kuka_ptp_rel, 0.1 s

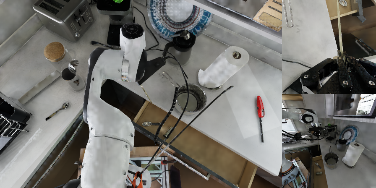R joints -9 -21 1 -125 2 108 -50, 461 -55 250, 5 2 -100, -66 75 -2, 7. Camera 85 -85 1015, 34 0 -94, -1 -100 0

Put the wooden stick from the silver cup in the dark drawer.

PTP_REL {A1 -1.09, A2 -1.73, A3 -1.82, A4 -3.05, A5 -0.98, A6 1.01, A7 -2.39}
GRIP(0.4)
